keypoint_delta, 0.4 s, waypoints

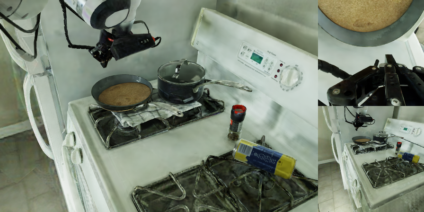R -177 419 824, -34 88 34, -74 -2 -68, 0. Camera 594, 0 58 81, 100 0 0

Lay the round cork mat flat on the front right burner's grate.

R502530530500497508494498501
